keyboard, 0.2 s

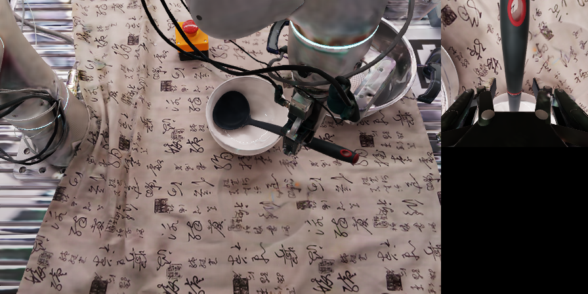R 156 613 258, 9 99 -7, -61 0 -79, 54. Camera 723, -1 93 37, 100 1 0

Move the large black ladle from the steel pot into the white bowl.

> r12 z40
